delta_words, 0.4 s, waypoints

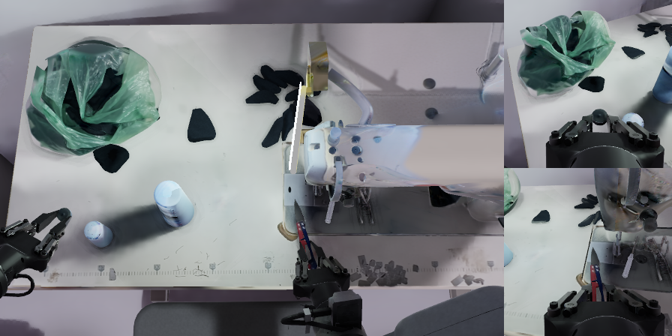R 95 1044 215, -16 66 73, 99 6 16, 18. L -325 1011 258, 35 64 68, 89 1 -46, 22. Camera 1091, 0 95 32, 100 0 0

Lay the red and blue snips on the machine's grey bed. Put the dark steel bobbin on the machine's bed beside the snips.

R right 148 up 1 tipaway 1 cw 5 close 18 L right 153 up 14 near 49 tipnear 1 cw 9 close 22
